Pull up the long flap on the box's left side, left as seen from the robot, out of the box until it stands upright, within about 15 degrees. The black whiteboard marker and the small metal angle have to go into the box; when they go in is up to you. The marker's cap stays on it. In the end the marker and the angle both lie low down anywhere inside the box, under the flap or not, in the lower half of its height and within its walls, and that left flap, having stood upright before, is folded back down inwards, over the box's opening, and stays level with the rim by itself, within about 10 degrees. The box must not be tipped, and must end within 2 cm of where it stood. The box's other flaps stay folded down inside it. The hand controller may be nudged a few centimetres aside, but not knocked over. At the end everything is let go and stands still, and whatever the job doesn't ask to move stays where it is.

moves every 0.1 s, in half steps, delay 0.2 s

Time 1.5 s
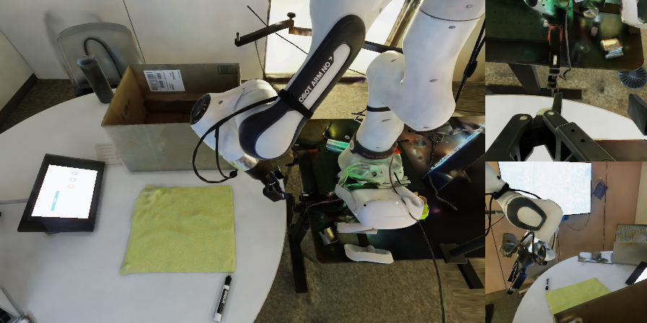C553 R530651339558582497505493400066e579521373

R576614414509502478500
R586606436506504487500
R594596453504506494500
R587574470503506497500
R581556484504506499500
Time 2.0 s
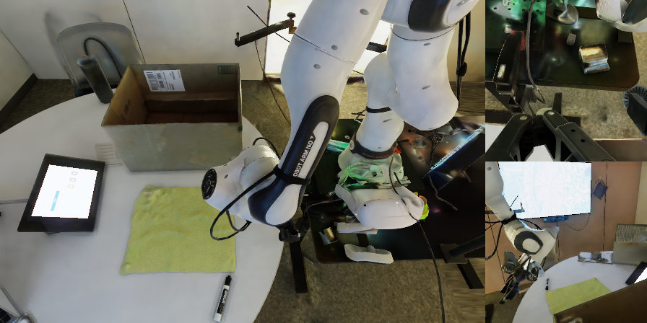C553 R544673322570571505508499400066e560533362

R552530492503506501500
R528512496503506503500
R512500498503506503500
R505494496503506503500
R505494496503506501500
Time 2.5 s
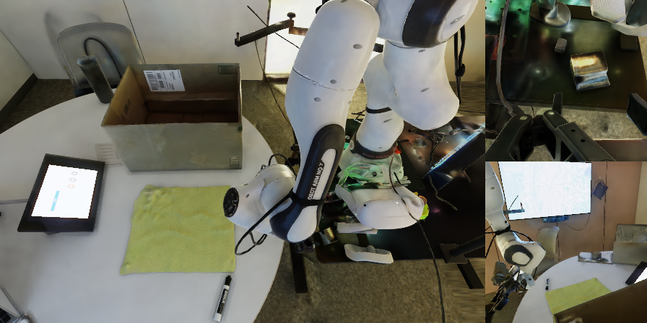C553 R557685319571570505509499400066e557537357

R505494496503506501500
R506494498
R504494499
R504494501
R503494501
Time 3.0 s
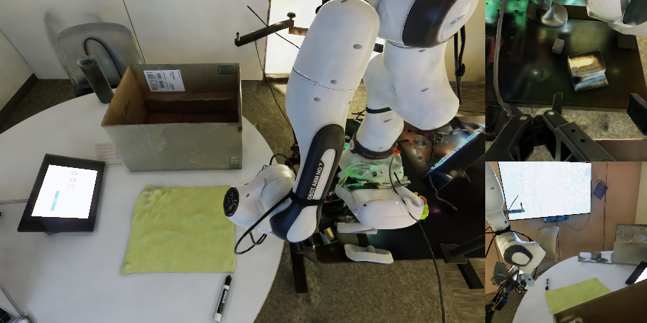C553 R557685318571570505506500400066e557537357

R503496501
hold
hold
hold
hold
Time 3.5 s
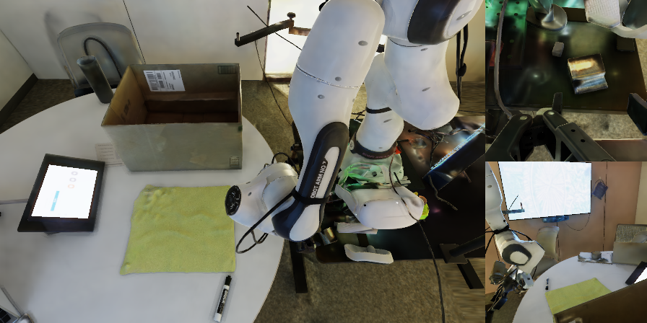C553 R557684318571570504506501400066e558536357

hold
R515508501499500503500
R531516504
R549522506499498504500
R560522509
R556520508
R549516506
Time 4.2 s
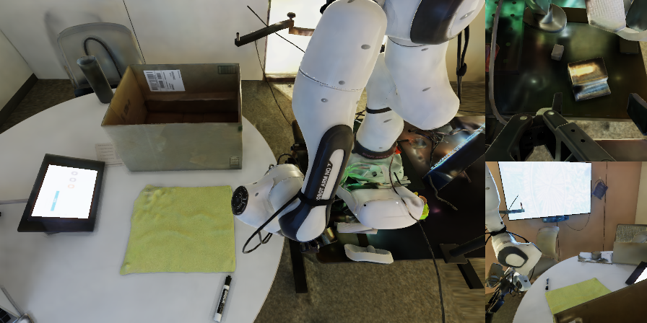C553 R560686318570571504505501400066e558536357

R538512506
R531510504
R520506502
R511502500
R504500499
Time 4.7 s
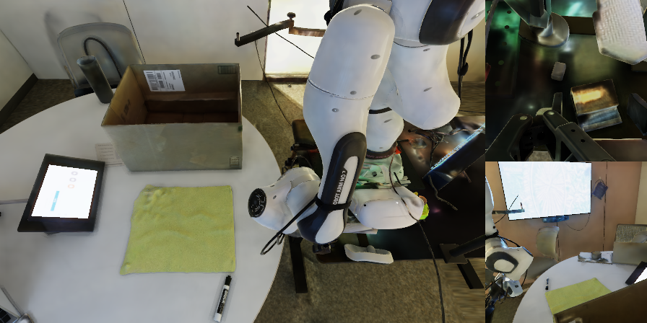C553 R570690320569572505505502400066e560536355

hold
hold
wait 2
R499498498496498501460
R500498500496498501460
R500498500498498501460
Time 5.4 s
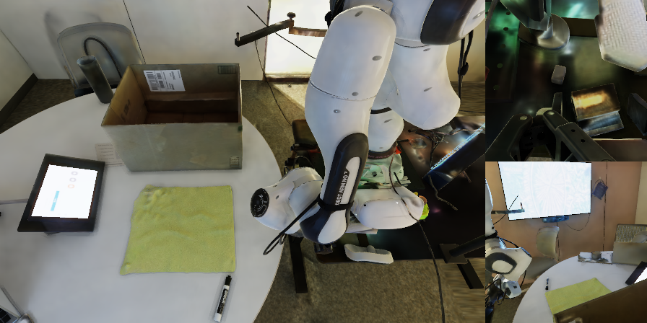C553 R571691320569572505506501400065e560536355

R501500502498498501460
R501500502500500500460
R501500502500500500460
R500500500500500500460
hold
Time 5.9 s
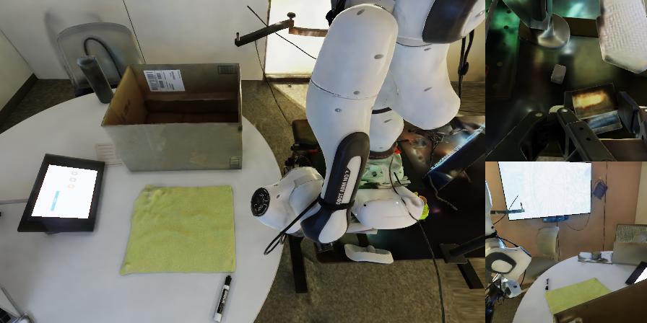C553 R571690320569573504507500400047e560535356

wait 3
R482486498
R465474497
R427452496
R396434498
R367412514
R352400530
R360390561505500502490
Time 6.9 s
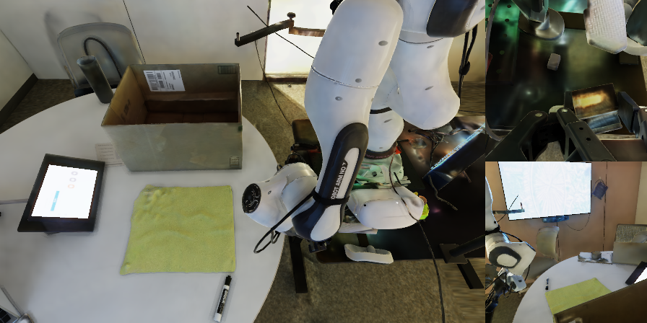C553 R562685318568574502506498400047e562533358

R375384584506498504490
R393380607507498508490
R408376619507496508490
R414374625505496509490
R417374626505498509490
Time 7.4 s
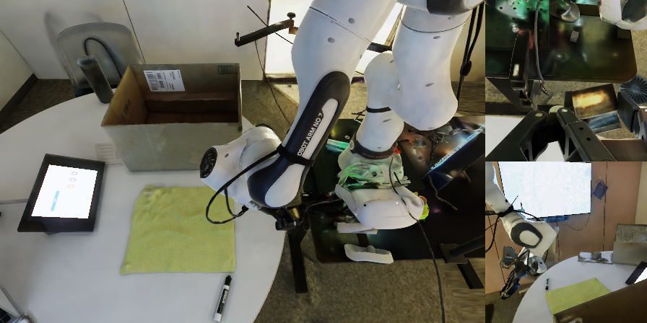C553 R540667325565576501504497400047e566528365

R417376628506498511490
R416380631506498511490
R414388638506498511490
R412396643507498508490
R408410650507498508490
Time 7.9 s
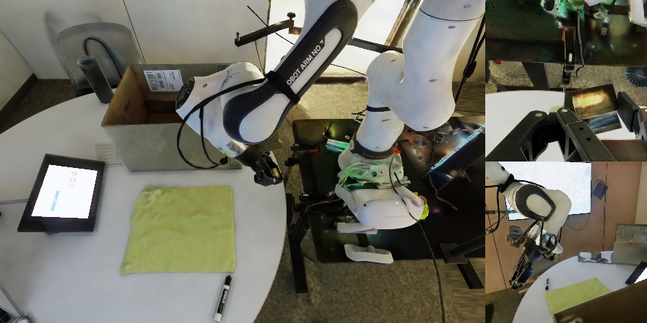C553 R524644345559581500504497400047e578521374

R406420656507498508490
R403436661506498506490
R403446665506498506490
R400460670508498506490
R397472673508500504490
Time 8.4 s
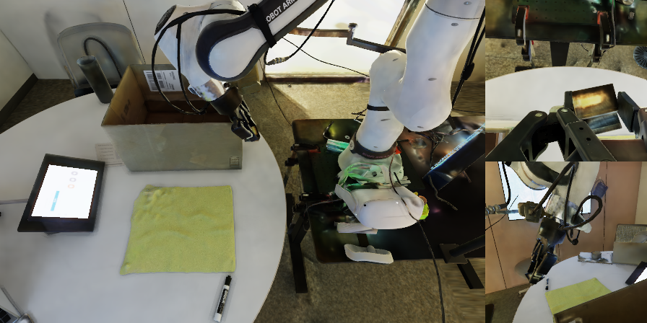C553 R507626372549587499504497400047e582520380

R396484676509500501490
R394492677509500501490
R395502678509498501490
R395508678509498501490
R397534673510500503490
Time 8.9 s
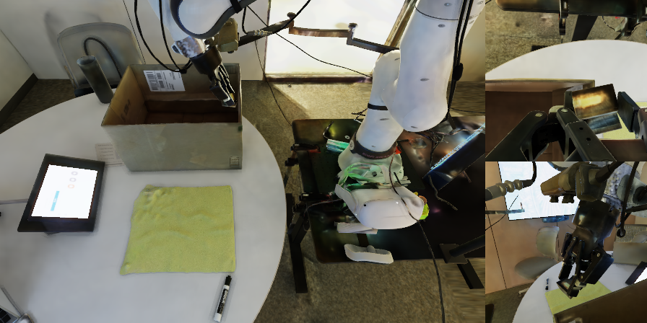C553 R490620400541591498503496400047e574523385

R398560671508500504490
R410604650509500497490
R422640629509498489490
R439672593507498485490
R451692566507498483490
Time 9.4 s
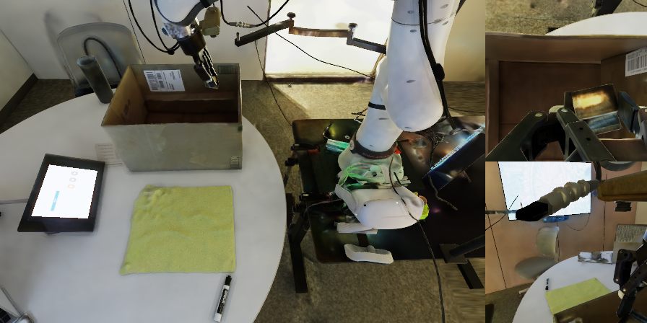C553 R475626427536593499503497400047e560531391

R463700547505498483490
R473698537505500483490
R478696533504500486490
R480694533504502486490
R481678532502502489490
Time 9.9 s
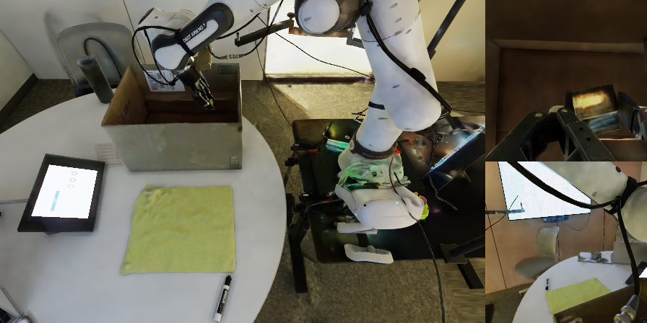C553 R469658435544590501504499400047e542548395

R481664530502502489490
R483634525504502492490
R484610522502502495490
R488590519
R491580516
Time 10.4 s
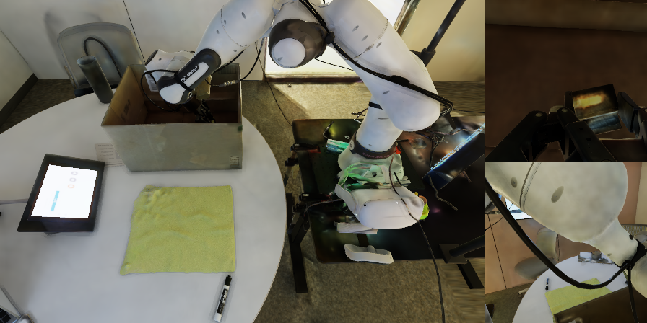C553 R468686437549587501505499400047e531566398

R493560515
R494544515
R497530516
R498524513
R502522512
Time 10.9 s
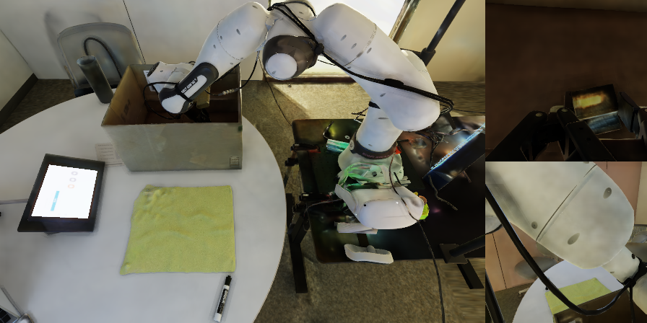C553 R467695437549587501505498400047e529574399

R504522511
R504522511
R503516509
R502508506
hold
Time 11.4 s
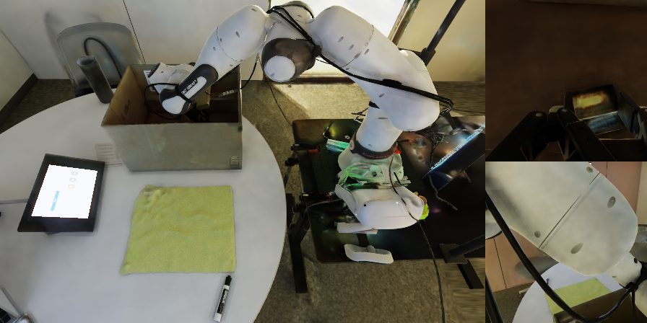C553 R466697439549587501505498400047e528576400

R501494497
R504494499
R504494501
R505494502
R505496502
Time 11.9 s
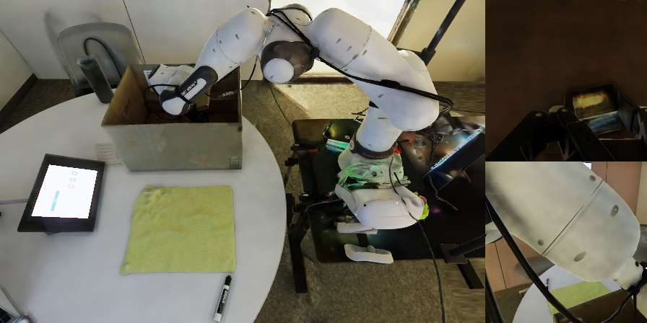C553 R466698439549587501503499400047e528578400

R505496502
R503496503
R503496501
hold
hold
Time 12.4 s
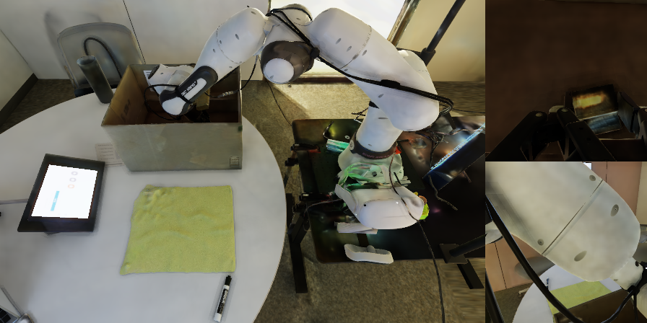C553 R466698439550587501504499400047e528578400

hold
R501496497502500499515
R501496497502500499515
R501496497500500500515
R502494499500500500510
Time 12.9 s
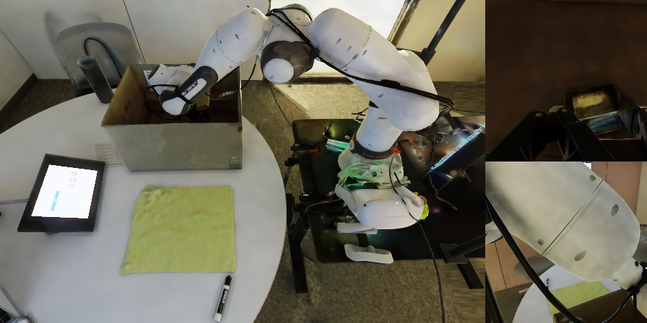C553 R467698439550586502504500400050e528578400

R503468501
R504442501
R506394498500500506500
R509358495500500513500
R516326490500500517500
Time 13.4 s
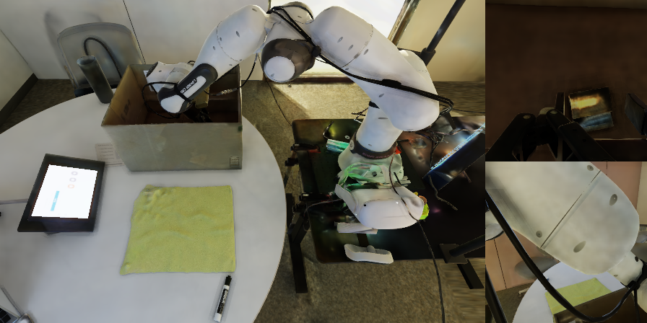C553 R466694439550587502504500400062e529574400

R522310484498500520500
R527306480497498522500
R533308478497498522500
R534318463495496523500
R535326450495496523500
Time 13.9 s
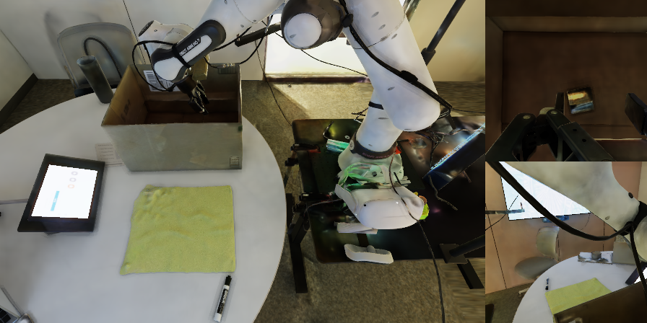C553 R464662438540592502502501400062e539552397

R534346416495486521500
R533364387495476521500
R531402352493464517500
R530434331492454513500
R527472321491450511500
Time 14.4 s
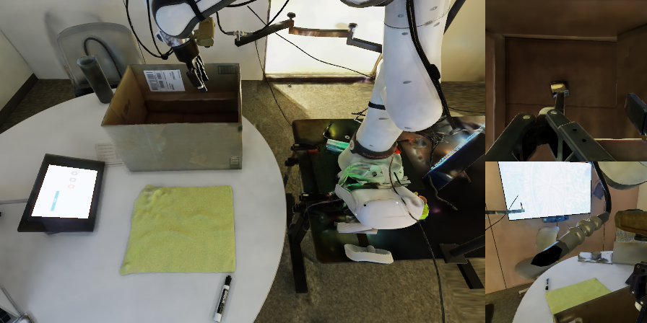C553 R467629426527596502507500400062e558532391

R522498321491448511500
R517520325492448513500
R515530330492448513500
R514540332492448513500
R512546335492450513500
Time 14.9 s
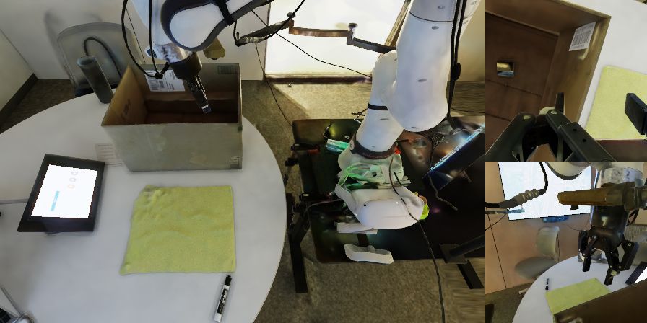C553 R472623390522597504533496406062e571524382

R511554335492452513500
R509558336492452513500
R507566339490454514500
R506572339490454514500
R502580341489454512500
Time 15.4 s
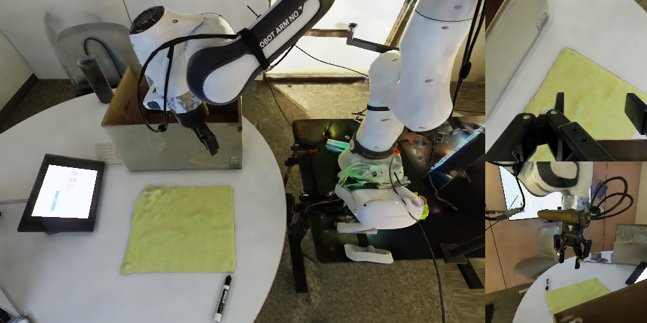C553 R477632356516598506559495419062e575523376

R499586339491454511500
R495590339491454510500
R494592337491454510500
R491592334491452510500
R488590331489452510500
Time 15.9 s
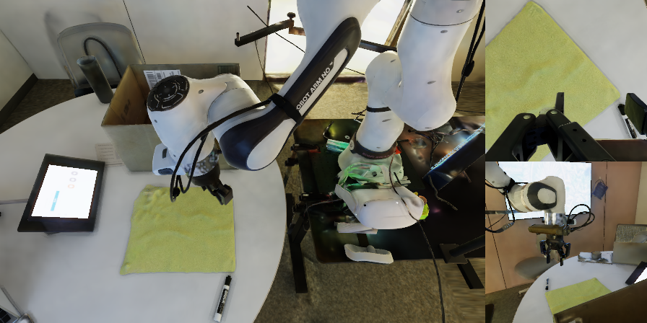C553 R482645325509599506578496437062e571525369

R485594328489452510500
R483600328488454508500
R479612342490458508500
R477624355490460508500
R474634378491472505500
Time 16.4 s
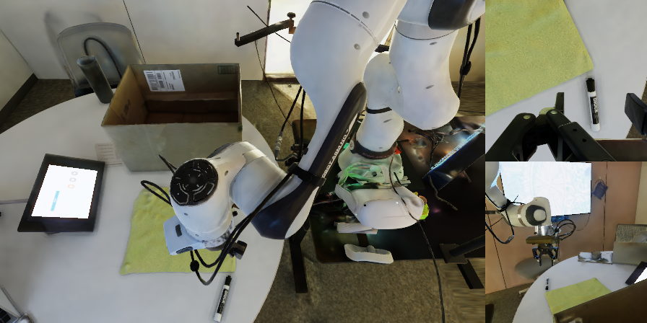C553 R487659298504600504591499459062e564532359

R472640395492482503500
R470628419494492502500
R466614438494496502500
R464578457495500504500
R465546472496502506500
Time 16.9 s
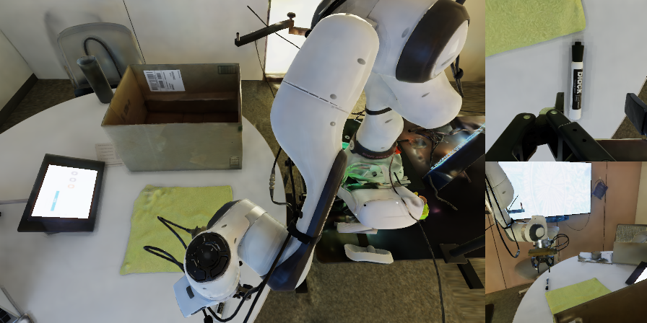C553 R490683277502600502597498475062e552547347

R466522480496502506500
R468508486496502506500
R471506489496502506500
R475508490
R480510492
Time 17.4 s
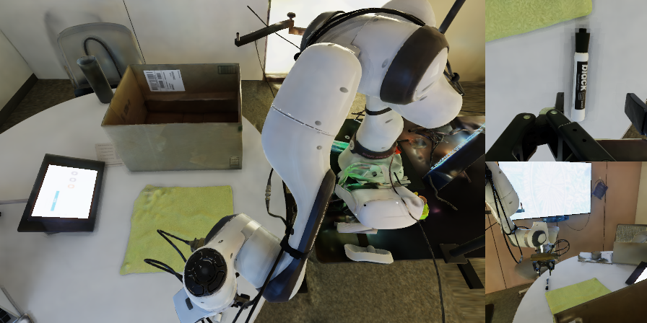C553 R488689274502600501597498475062e549553344

R487512494
R494508496
R497504497
hold
hold
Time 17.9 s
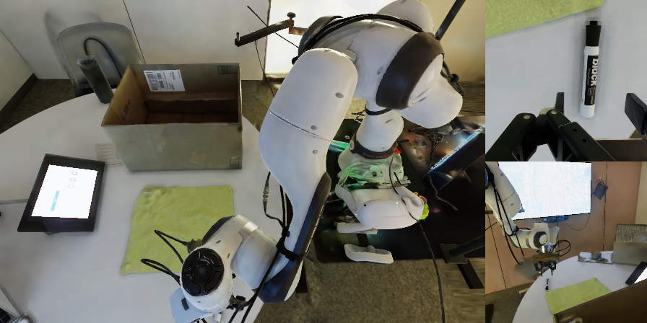C553 R485691273500600500597500475062e548555343

R501496502
R503498503
R503498503
R503498503
R503498503
R503498503
R503498503
R504518499502502499476
R502536493502502499476
R503556490502502499479
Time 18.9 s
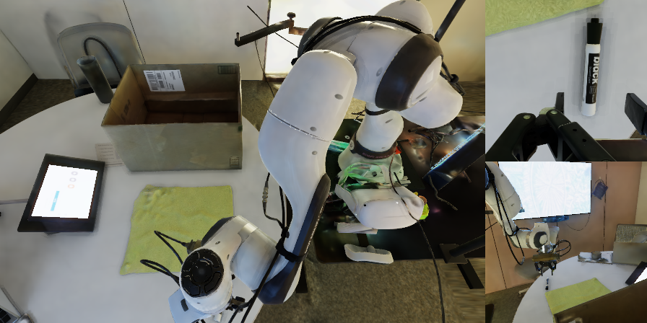C553 R485691272500600500597500475061e548556342

R499572490500502500489
R494570487
R490564489
R488542489
R488524489
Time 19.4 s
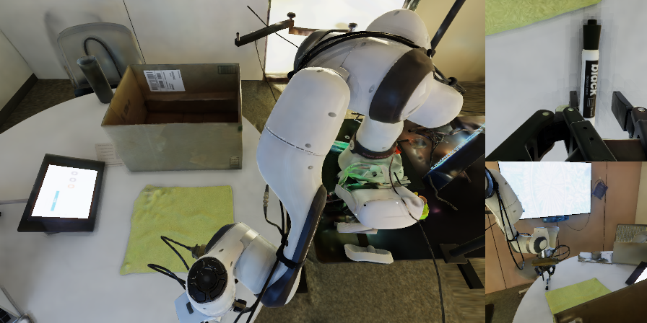C553 R486699272500600501596500474038e547560340

R490510489
R490504491
R493504492
R497504497
R500506500
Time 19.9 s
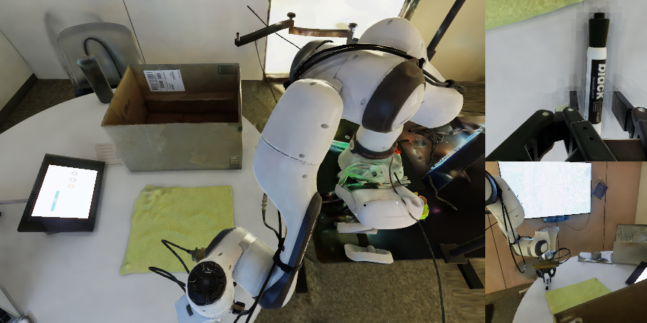C553 R485703271500600500596500473039e546563339

R501504502
hold
hold
hold
hold
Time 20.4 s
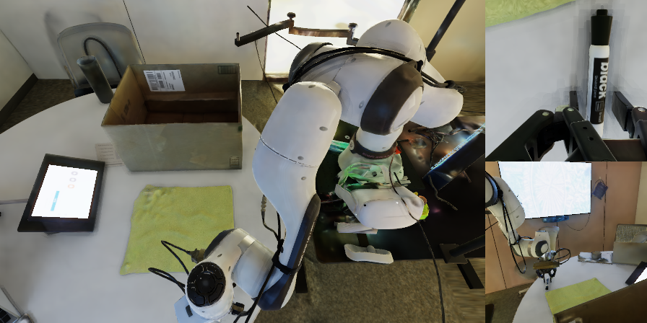C553 R485704271500600500596500473039e545564339

R500498500500500500461
R500498500500500500461
R500498500500500500464
R500498500500500500474
R503498501500500500483
R503498501500500500483
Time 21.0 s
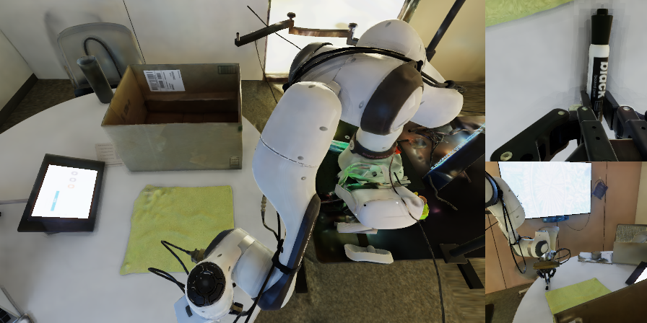C553 R485704271500600500596500473017e545564339

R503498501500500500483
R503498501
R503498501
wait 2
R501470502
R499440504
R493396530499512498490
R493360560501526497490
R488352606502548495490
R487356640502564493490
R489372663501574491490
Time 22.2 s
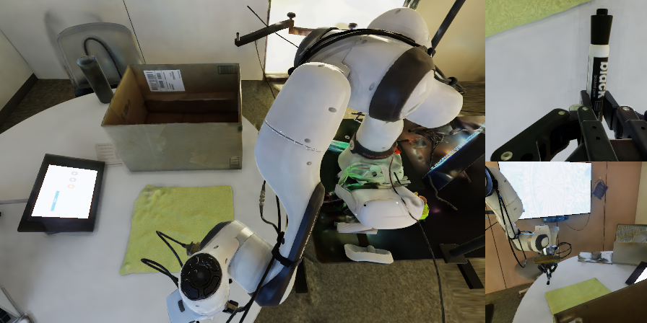C553 R481692273497600499594503467017e548557342

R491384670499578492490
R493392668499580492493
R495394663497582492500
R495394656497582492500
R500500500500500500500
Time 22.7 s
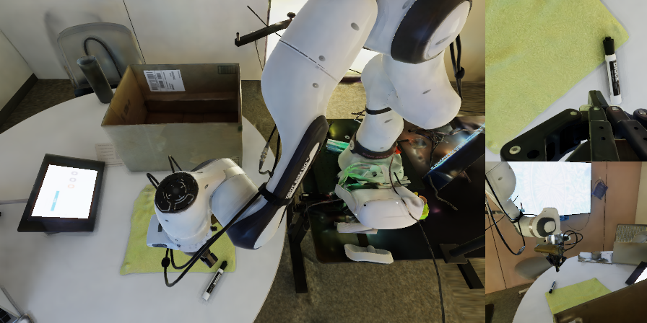C553 R471669301497600501569503428000e555540355

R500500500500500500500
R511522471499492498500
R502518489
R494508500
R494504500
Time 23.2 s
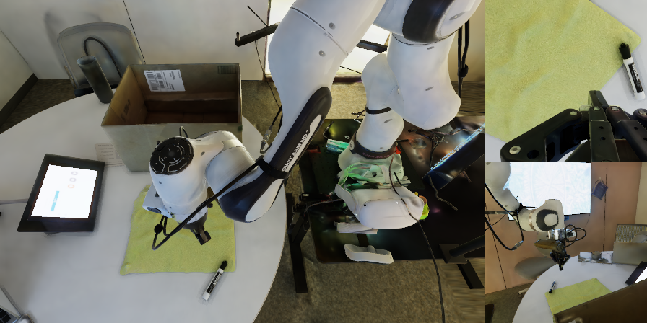C553 R470663310496600502557504418000e559535359

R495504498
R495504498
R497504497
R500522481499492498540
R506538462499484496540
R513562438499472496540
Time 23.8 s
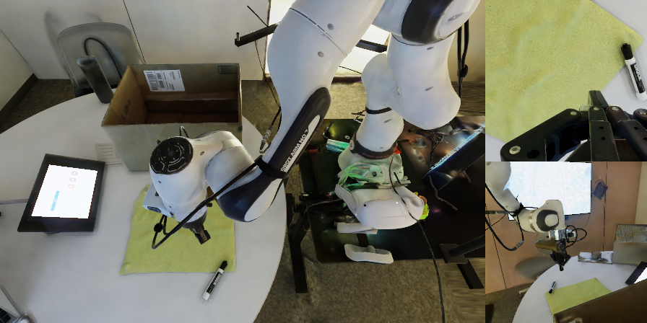C553 R470663311496600502557504418001e559535359

R517578420499462496540
R518590411499456496540
R517594409499454496533
R515594410499452496524
R512592411499452496515
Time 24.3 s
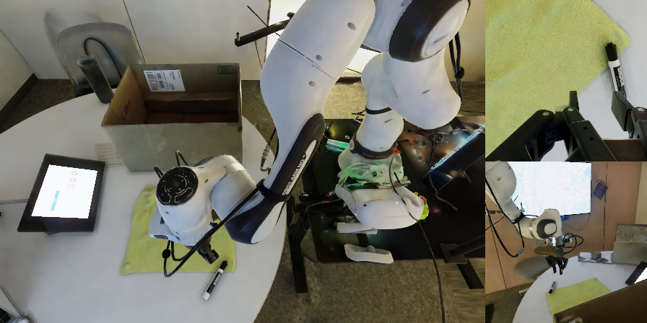C553 R473673301498600500567502426038e555540355

R507578423499458498506
R505566435499464498500
R498540458500474500500
R493520475500482500500
R492506488501488502500
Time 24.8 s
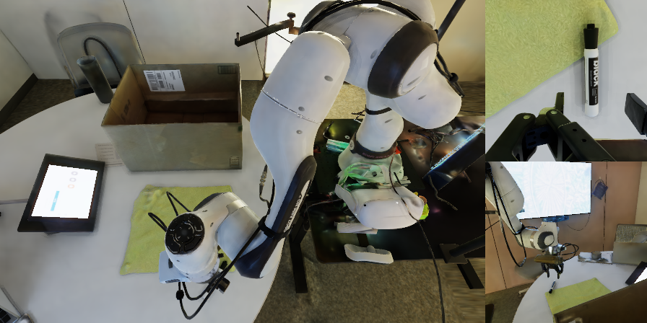C553 R477689287501600499583499444062e548552348

R492498494501492502500
R497496497503492501500
R499498498502492499500
R502500499502494499500
hold
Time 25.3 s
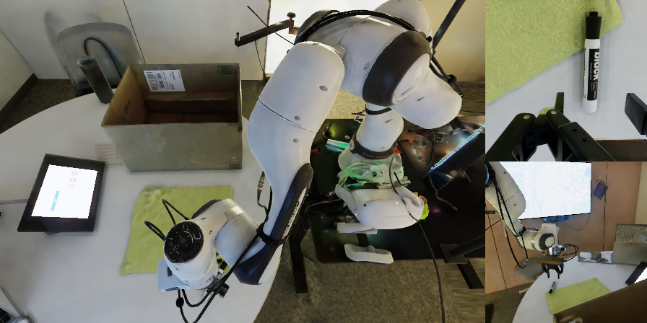C553 R476691283500600499586499449062e546555346

hold
hold
hold
hold
hold
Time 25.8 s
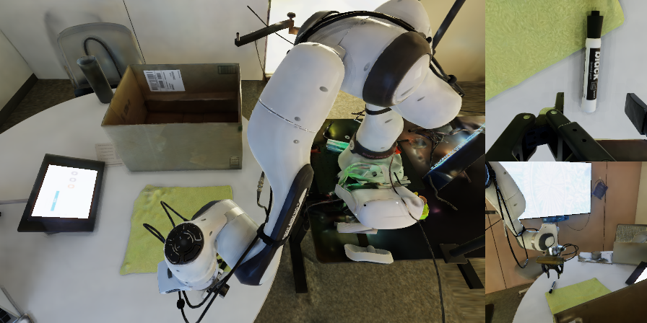C553 R476691283500600499587499451062e546555346

hold
hold
R503518501506500498476
R507536502509500497476
R507552502508500497479
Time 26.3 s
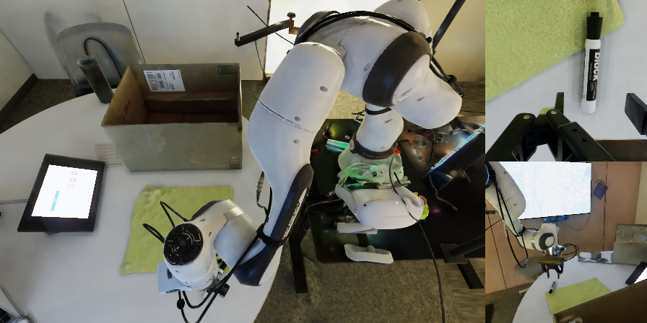C553 R477691284501600500587499451061e546556346

R503564501506502500489
R496562501
R492554501
R489534498499504504500
R486518496499504504500
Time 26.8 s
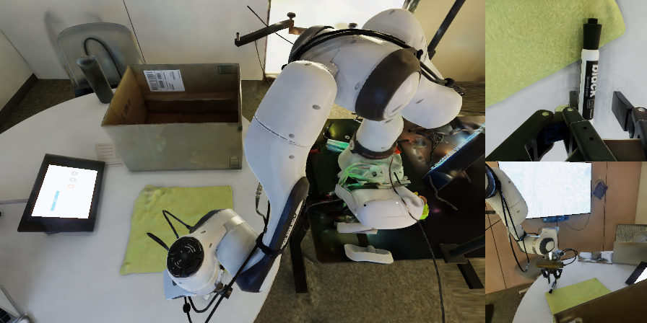C553 R479699284504600504588498452039e544560343

R486506496498504507500
R488500496498504507500
R490500497498504507500
R491502499498506505500
R494502500499506504500
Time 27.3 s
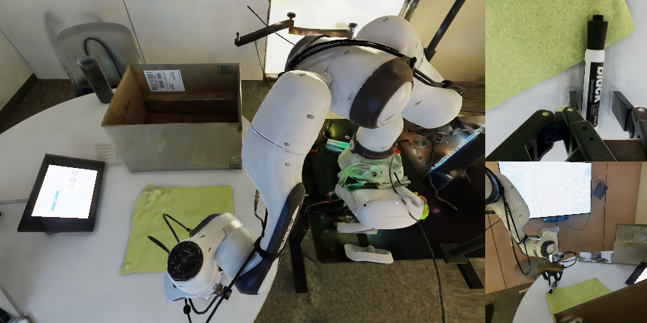C553 R479703284505600504588498453039e543563342

hold
hold
hold
R503500503
R503500503
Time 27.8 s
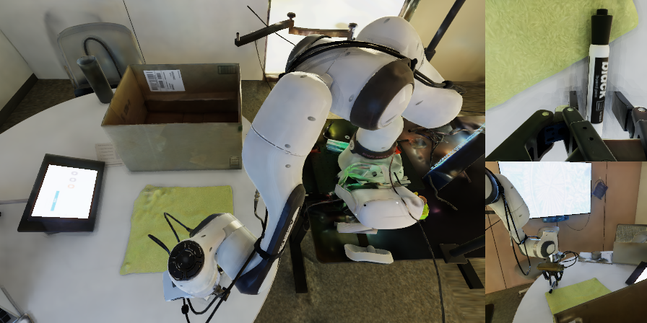C553 R477703283502600504587500451039e543563342

R503500503
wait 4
R500496500500500500461
R500496500500500500461
R500496500500500500463
R500496500500500500473
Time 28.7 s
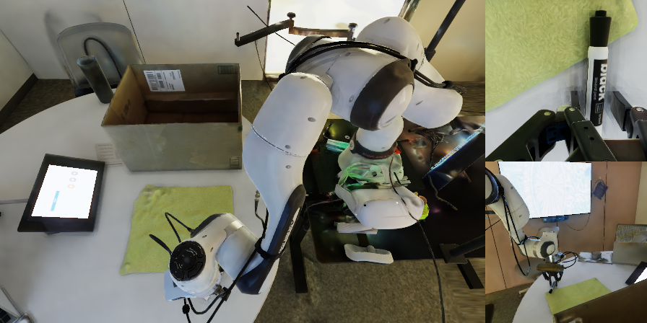C553 R478704284502600504587500450031e543564342

R503498501500500500482
R503498501500500500483
R503498501500500500483
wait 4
R499468503
R499438503
